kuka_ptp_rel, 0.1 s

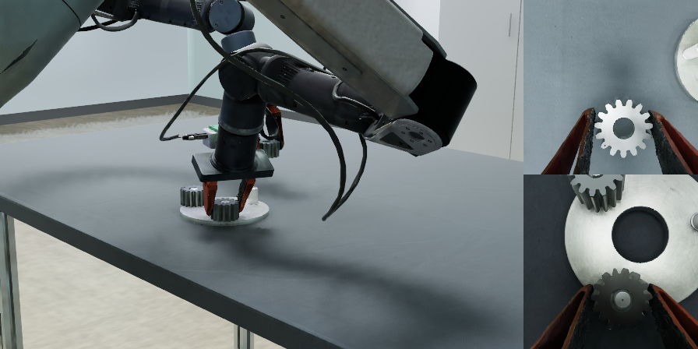R joints 2 156 -48 -54 -82 35, 259 2 28, 14 39 -91, 93 -36 -1, 42. L joints -24 146 -81 4 60 29, 446 115 77, -2 -42 -91, -100 2 1, 42. Camera -485 -890 353, 66 72 -23, 74 -67 0

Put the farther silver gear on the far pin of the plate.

R: GRIP(0.0)
L: GRIP(0.0)
